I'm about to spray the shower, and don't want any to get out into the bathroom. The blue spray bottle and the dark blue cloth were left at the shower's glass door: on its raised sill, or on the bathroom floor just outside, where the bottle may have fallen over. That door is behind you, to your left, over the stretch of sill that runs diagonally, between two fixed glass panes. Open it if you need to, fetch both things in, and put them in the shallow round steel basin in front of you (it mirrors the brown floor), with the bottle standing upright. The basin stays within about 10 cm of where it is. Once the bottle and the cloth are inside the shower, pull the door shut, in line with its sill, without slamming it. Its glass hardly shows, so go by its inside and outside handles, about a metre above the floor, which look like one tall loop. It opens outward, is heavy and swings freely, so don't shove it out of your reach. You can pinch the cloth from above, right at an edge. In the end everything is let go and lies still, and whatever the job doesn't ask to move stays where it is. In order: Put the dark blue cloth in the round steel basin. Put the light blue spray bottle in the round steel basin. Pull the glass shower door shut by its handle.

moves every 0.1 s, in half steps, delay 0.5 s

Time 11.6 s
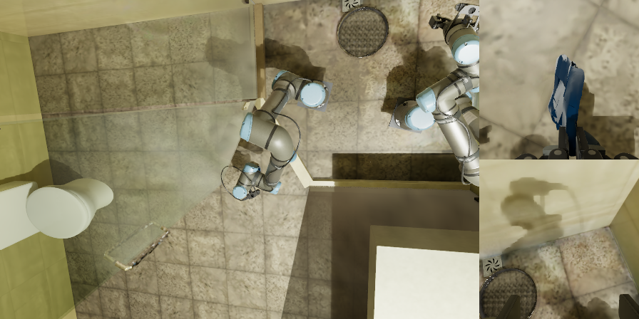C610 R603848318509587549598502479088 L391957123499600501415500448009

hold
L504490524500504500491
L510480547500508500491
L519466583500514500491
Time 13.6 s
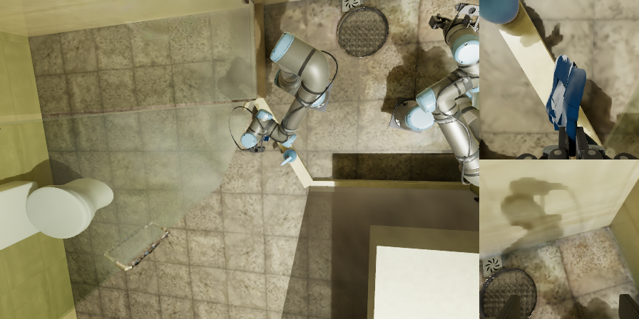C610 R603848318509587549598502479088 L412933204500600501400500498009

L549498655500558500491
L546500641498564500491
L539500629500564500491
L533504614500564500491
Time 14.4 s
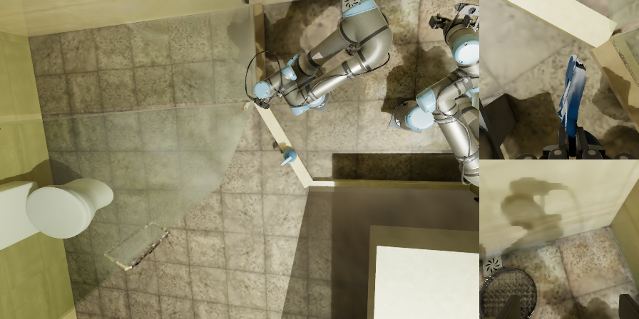C610 R603848318509587549598502479088 L428929259500600499418500557009

L532518594500564500491
L542524591500564500491
L546526591500564500491
L559528587500566500491
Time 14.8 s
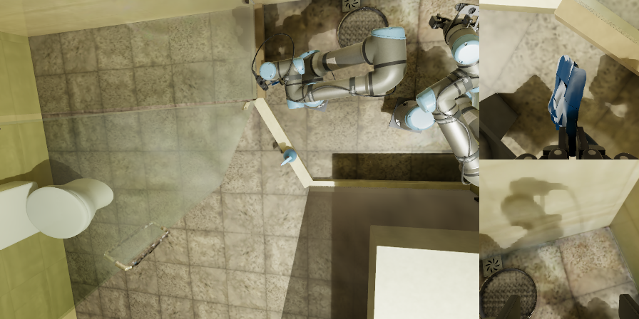C610 R603848318509587549598502479088 L434930278500600500448500585009

L567530585500566498491
L577526580500566500491
L584526575500564500491
L594524569500564502491
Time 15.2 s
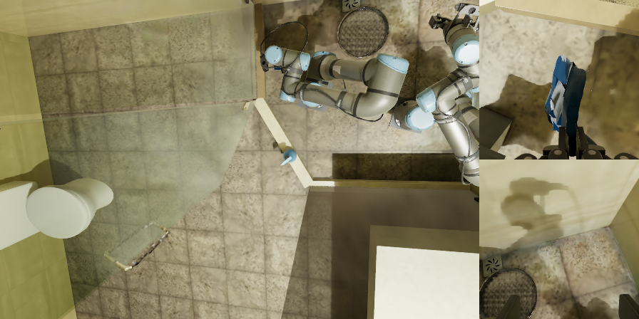C610 R603848318509587549598502479088 L440934294499600500486500599009

L598524564500564500491
L605522556500566500491
L609520551500566500491
L614520545500564500491
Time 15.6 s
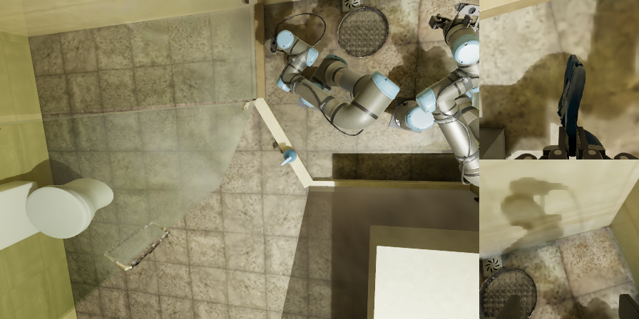C610 R603848318509587549598502479088 L454939309500600500528500596009

L614522543500564500491
L616524539500564500491
L617524537502564500491
L609526533502558500491
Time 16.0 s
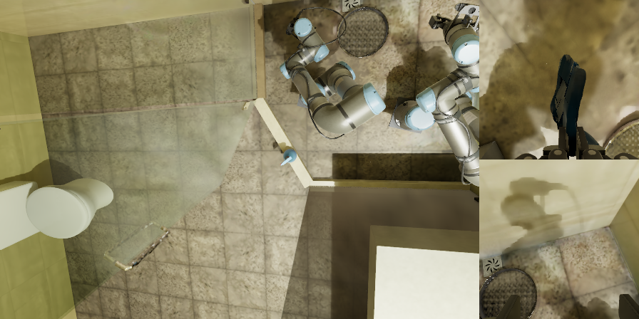C610 R603848318509587549598502479088 L473943320500600500564501577009

L601528528502554500491
L586530523500546500491
L578530518500540500491
L559528513500530500491
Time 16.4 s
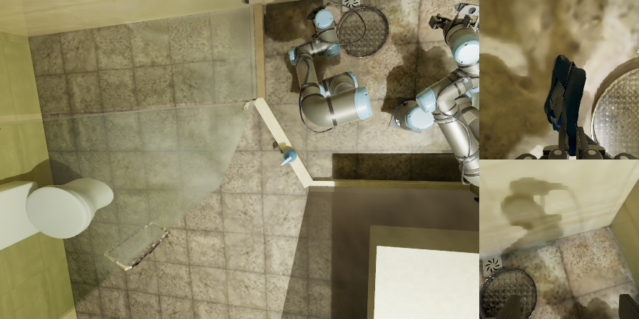C610 R603848318509587549598502479088 L496948328500600500591500541009

L549526510500526500491
L527514506500514500491
L512506503
hold
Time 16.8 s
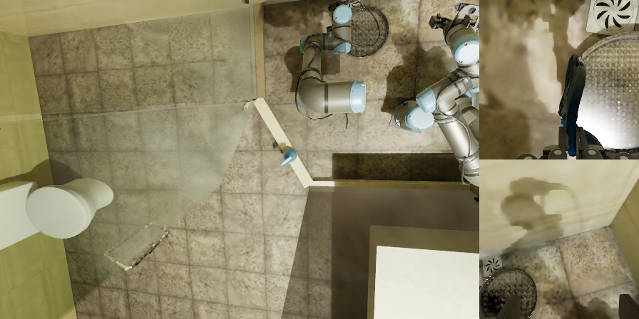C610 R603848318509587549598502479088 L510953332500600500599500516009

hold
hold
hold
hold
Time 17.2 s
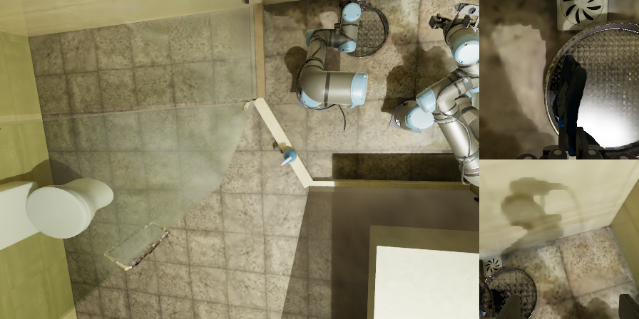C610 R603848318509587549598502479088 L516956333500600500600500505009

hold
hold
hold
hold
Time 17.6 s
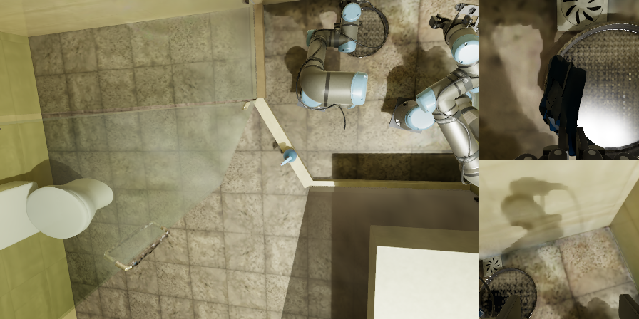C610 R603848318509587549598502479088 L516956333500600500600500505009

hold
hold
L516502501
L534506501
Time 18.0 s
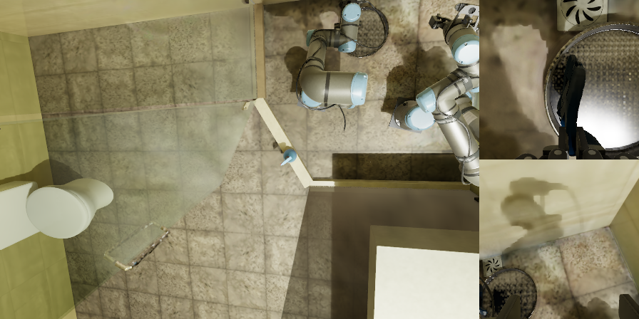C610 R603848318509587549598502479088 L516956333500600500600500505009

L554518504
L563528505
L571546504
L573556506
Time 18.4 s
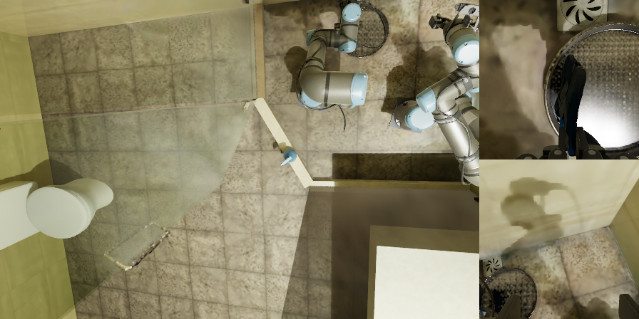C610 R603848318509587549598502479088 L516956333500600500600500505009

L569572504
L565576505
L554582504
L548580504
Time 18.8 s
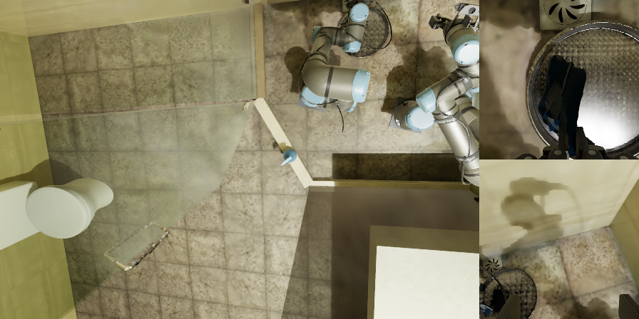C610 R603848318509587549598502479088 L527961333500600500600500505009

L536576503
L530570502
L518562501
L514554501
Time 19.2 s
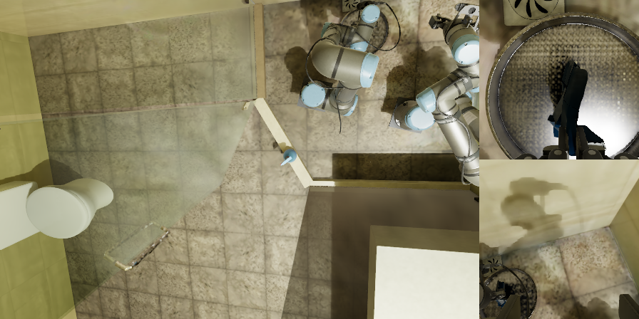C610 R603848318509587549598502479088 L539974334500600500600500505009

L508542501
L506534502
L502520500500500500527
L502508500500500500527
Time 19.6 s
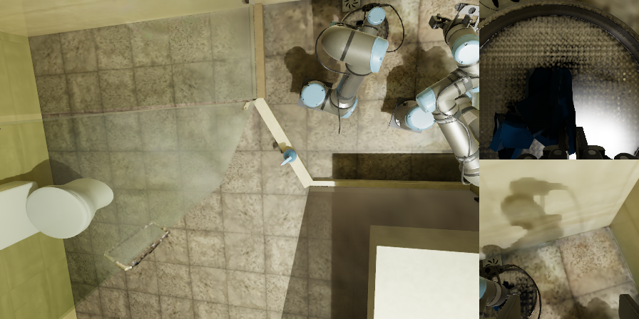C610 R603848318509587549598502479088 L545988334500600500600500505009

L500502502500500500527
L500502500500500500516
hold
hold
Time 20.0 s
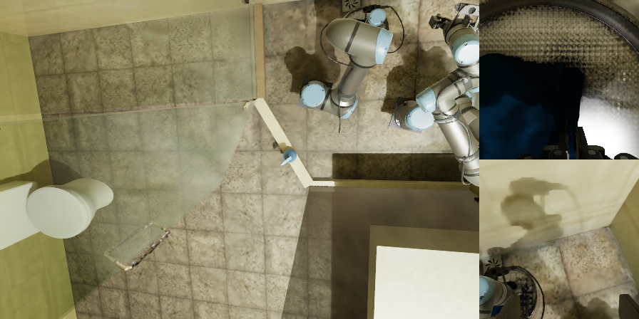C610 R603848318509587549598502479088 L546993334500600500600500505009

hold
hold
hold
hold
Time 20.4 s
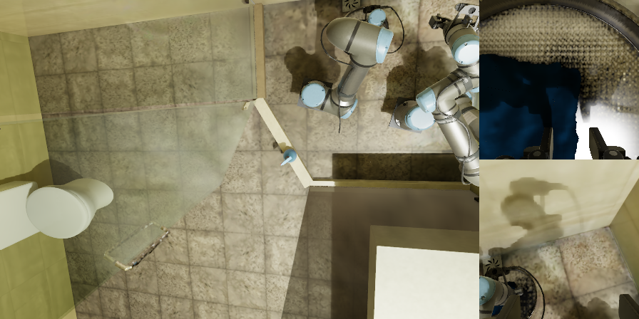C610 R603848318509587549598502479088 L546993335500600501600500505036

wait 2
L500478502
L500456502
L500416502
L500396500
L490378481
L483378459
L478384448
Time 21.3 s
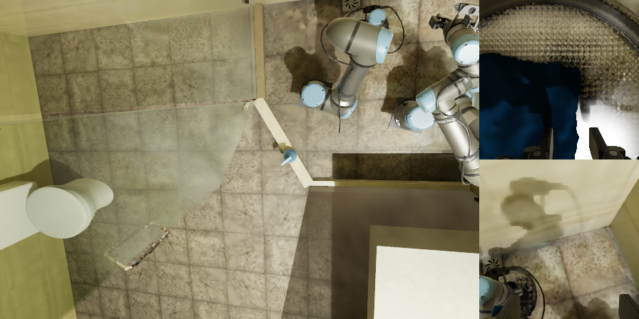C610 R603848318509587549598502479088 L546990335500600500600500505036

L480392451
L486434471
L493470487
hold
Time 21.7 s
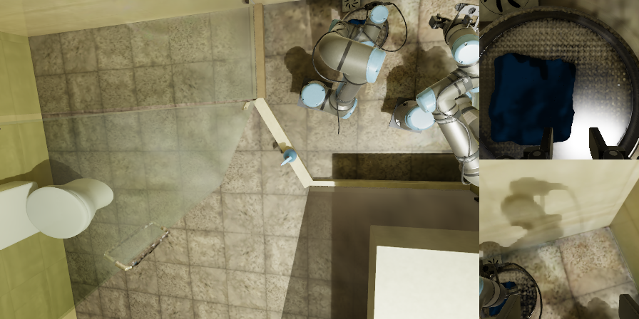C610 R603848318509587549598502479088 L545970331500600500600500505036

hold
hold
L475496490494494500500
L452492482490490499500
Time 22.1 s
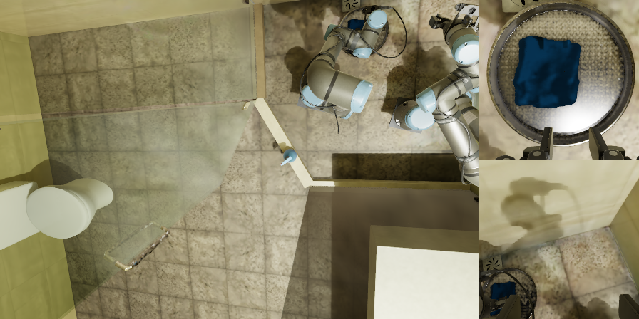C610 R603848318509587549598502479088 L542957325500600500600500505036

L419486467484482497500
L404482458480476496500
L377478446476468496500
L365476439476462496500
L356474430476458496500
L358472427475456494500
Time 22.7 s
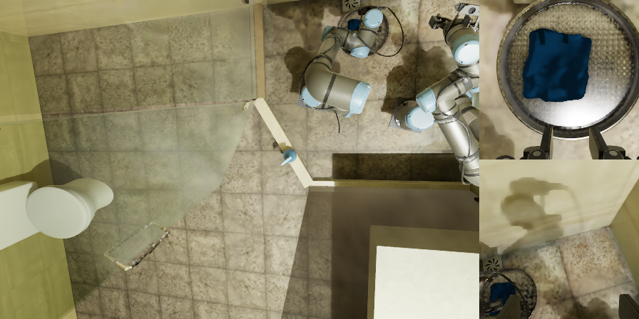C610 R603848318509587549598502479088 L535956322500600495599500511036

L361474425477456494500
L365474425480456496500
L377474422482456497500
L383472421482458497500
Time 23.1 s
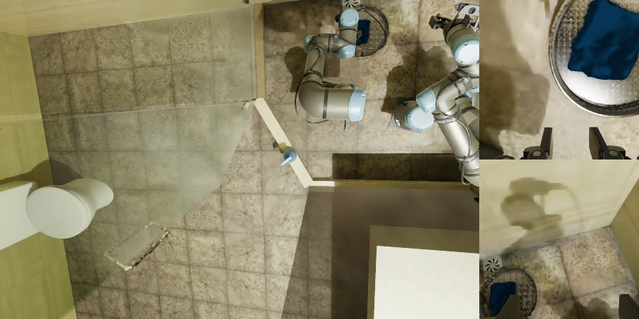C610 R603848318509587549598502479088 L511951311506598480594501533036

L393474418486458497523
L397472418488460497523
L407474415490458497523
L411472413492460499509
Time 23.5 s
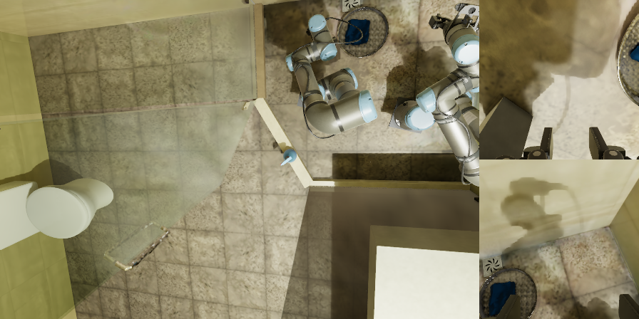C610 R603848318509587549598502479088 L486947297516594469582505558036

L418474408494460500500
L424474404494460502500
L433476397496458502500
L439476395496458504500
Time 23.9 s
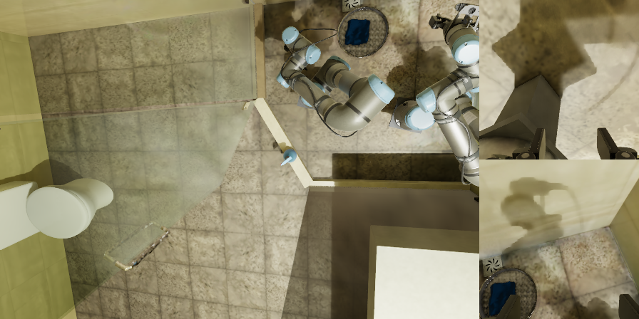C610 R603848318509587549598502479088 L468942282527591467564509576059

L449474388497458508500
L456474385497460508500
L466472378497458510500
L472470376497458510500
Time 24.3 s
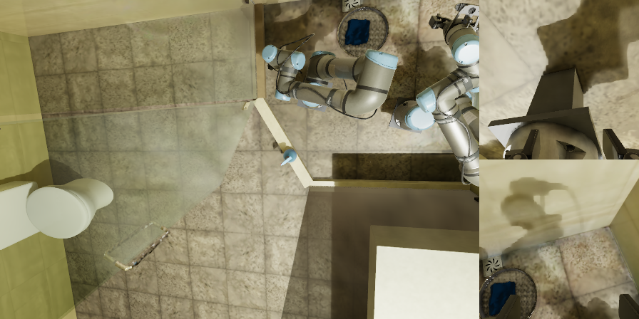C610 R603848318509587549598502479088 L454937265534590472542512590059

L479466365499456512500
L482464359501456512500
L492464348501454514500
L495464344501454514500
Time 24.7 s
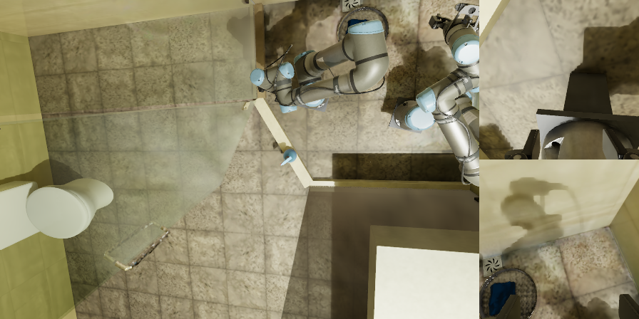C610 R603848318509587549598502479088 L445933244537591480517515597059

L505464337501456518500
L507466337504460520500
L513472338502462524500
L513474338500462526500
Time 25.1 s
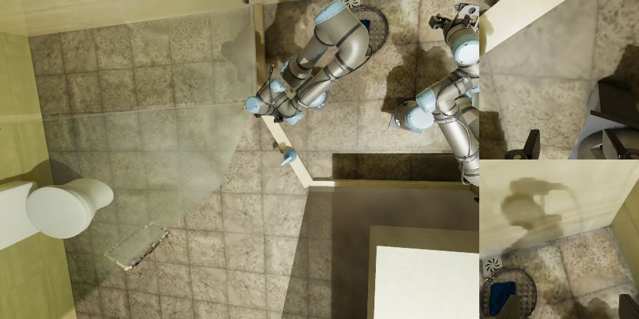C610 R603848318509587549598502479088 L442926215533594491483515597059

L516480350498464526500
L515482362496468526500
L517492386496474522500
L518494398496478520500
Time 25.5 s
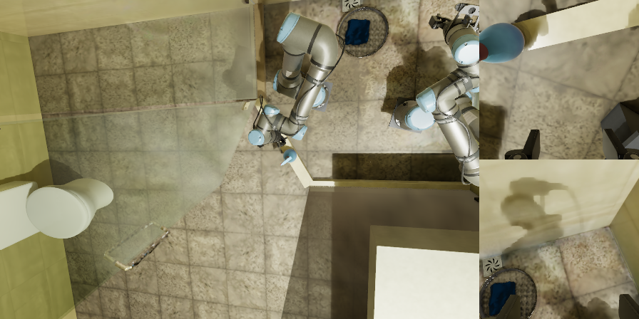C610 R603848318509587549598502479088 L443921189524597500460510591059

L514514431497486514500
L510526455499490510500
L505524484
L503510494
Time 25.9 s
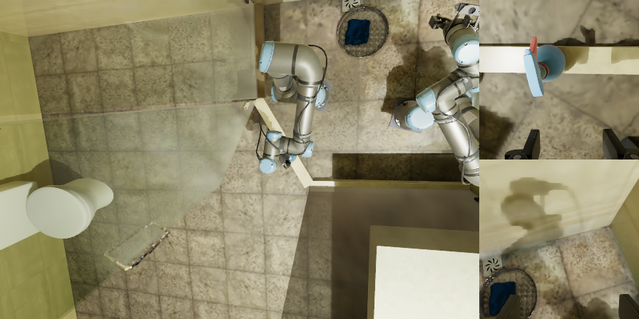C610 R603848318509587549598502479088 L447918162506600501440503580059

hold
hold
hold
hold
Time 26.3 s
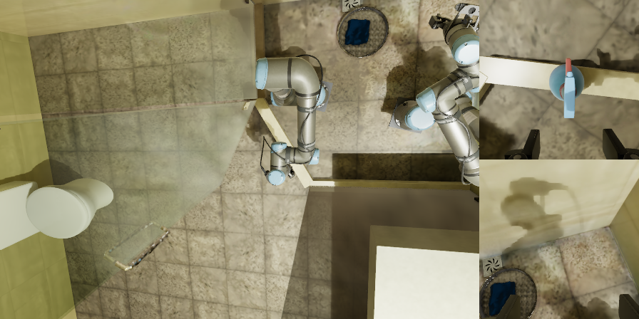C610 R603848318509587549598502479088 L448921154500600501435500576059

L494518497498502500500
L488536495
L483562493
L483574493500502500500
L488582495
L492580499
L496570500
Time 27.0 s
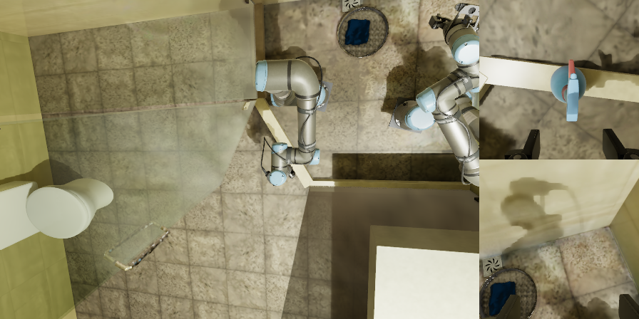C610 R603848318509587549598502479088 L448924154500600500435500576059

L498560502
L498546500
L500538502
L500520500500500500460
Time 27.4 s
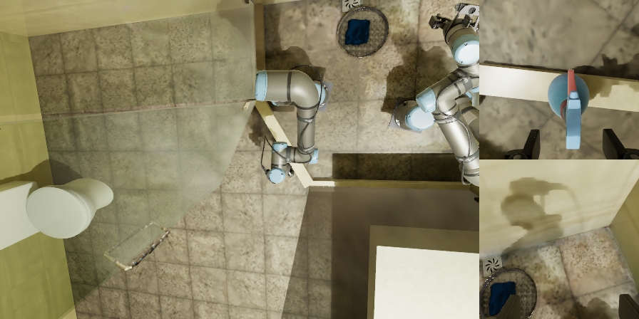C610 R603848318509587549598502479088 L445938153500600499436500577059

L500508502500500500460
L500500500500500500460
L500500500500500500460
L500500500500500500474
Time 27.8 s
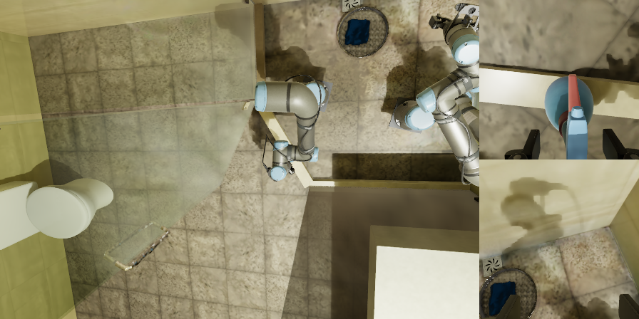C610 R603848318509587549598502479088 L445947153500600499436500577059

L500500500500500500480
L500500500500500500480
L500500500500500500480
hold
